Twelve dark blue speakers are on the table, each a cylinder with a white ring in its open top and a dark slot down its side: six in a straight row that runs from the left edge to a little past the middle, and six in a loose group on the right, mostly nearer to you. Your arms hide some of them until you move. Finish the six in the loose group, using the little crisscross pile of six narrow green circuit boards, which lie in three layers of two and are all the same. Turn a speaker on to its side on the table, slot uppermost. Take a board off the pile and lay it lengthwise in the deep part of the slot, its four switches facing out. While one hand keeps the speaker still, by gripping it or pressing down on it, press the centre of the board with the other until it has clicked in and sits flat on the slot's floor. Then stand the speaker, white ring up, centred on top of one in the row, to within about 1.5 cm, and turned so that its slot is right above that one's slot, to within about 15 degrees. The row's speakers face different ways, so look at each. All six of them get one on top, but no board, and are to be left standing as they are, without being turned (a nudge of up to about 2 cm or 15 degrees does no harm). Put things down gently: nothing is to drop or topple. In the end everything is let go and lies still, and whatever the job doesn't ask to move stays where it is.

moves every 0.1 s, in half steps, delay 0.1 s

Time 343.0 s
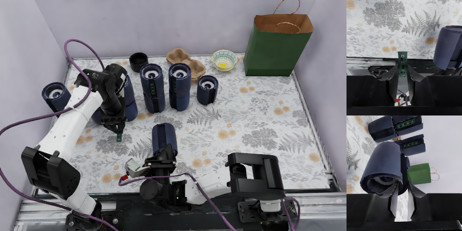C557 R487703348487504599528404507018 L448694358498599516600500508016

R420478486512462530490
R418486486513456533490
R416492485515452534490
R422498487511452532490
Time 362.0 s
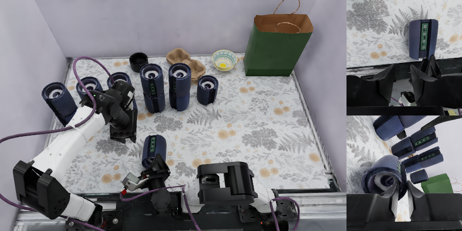C557 R476716345466500594545412516016 L455701352509596526600491500034

R511430509497508512490 L425500470
R513432513495510513490 L430498466499506502500
R515436514491512511490 L432500462497506501500
R517440515492512509490 L443504462496506500500
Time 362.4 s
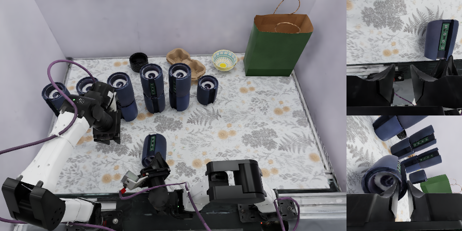C557 R477713345465503594543412519016 L442699350505596528600494503034

R519434516493516512490 L453500465498506499500
R519432518492518514490 L472502469497510498500
R521430519489520514490 L483508474495510497500
R523426520488522516490 L492510479495508497500
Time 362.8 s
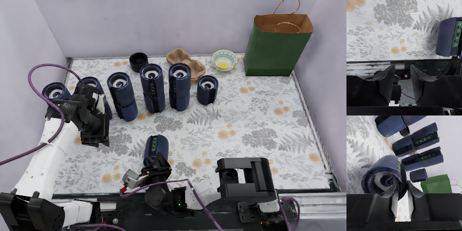C557 R478712344465509593540411524016 L434698348504595530600495504034

R527422525490526517490 L500512481495506497500
R532424528493530517490 L504512481496506495500
R538428530494532515490 L505510484496504495500
R543428530495534513490 L505510484496504495500
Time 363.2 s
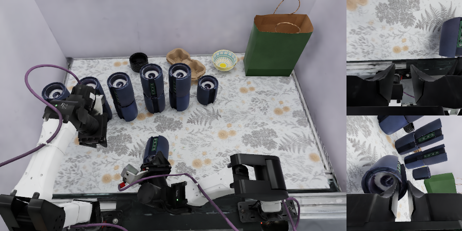C557 R479711345468519593541415532016 L433698347504596529600495503034

R547424530495536513490 L504508489498504496500
R549418531498536515490 L502506492
R552412533500538516490 L500502496
R555412533503540515490
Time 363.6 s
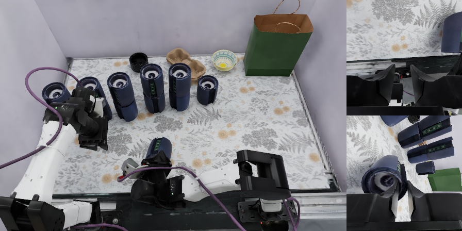C557 R481711345474528592543418537016 L433699345506596527600493501034

R558410536504540514490
R559410537505542512490
R565412539506542510490
R567412540507544509490
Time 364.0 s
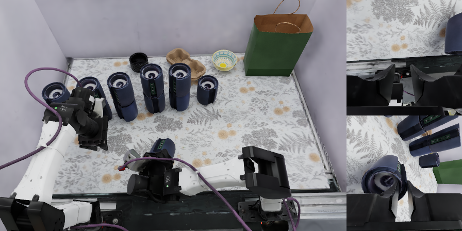C557 R484709346482537591550424541016 L433699345507596527600493501034

R572416543507546509490
R576422545506548506490
R584428547506552506490
R589436550502554504490
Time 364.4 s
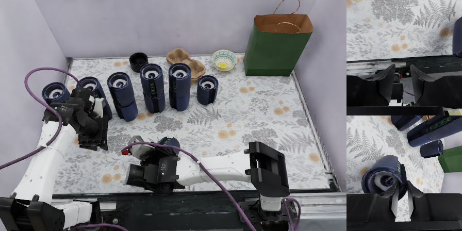C557 R488705348493546588562432540016 L433699345507596527600493501034

R594440549501556505490
R598440551500556504490
R599440549500556507490
R597442548502554508490
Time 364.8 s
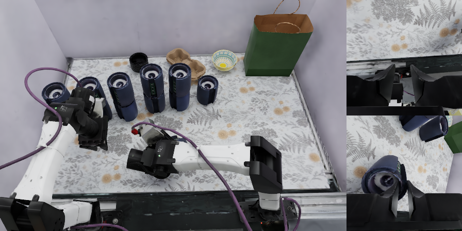C557 R496703352509557582575442532016 L433699345507596527600493501034

R597446548504554509490
R596446545504552509490
R595446544505552512490
R593444543505550515490
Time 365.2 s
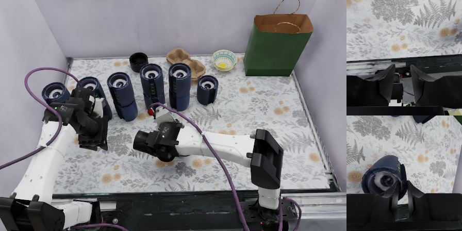C557 R505703356522566572587453516016 L433699345507596527600493501034

R591442542506550517490
R591438539507550520490
R592432538509550524490
R591430535510550527490
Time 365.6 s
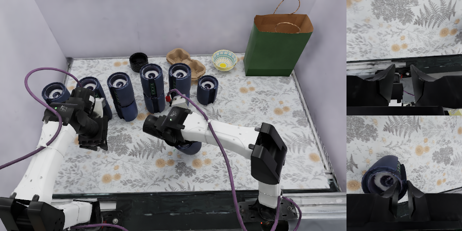C557 R513705360530574560593464498016 L433699345507596527600493501034

R589434534511550525490
R590444532509550524490
R588454528507550523490
R588462524507552523490
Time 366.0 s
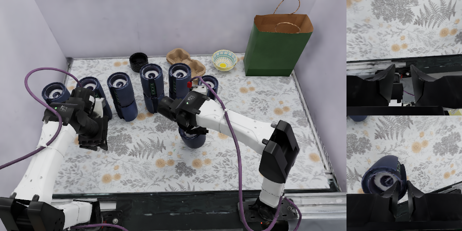C557 R520702365530580551595479477016 L433699345507596527600493501034

R587468521508554521490
R584474519508554521490
R578478521508554521490
R575480523508556521490
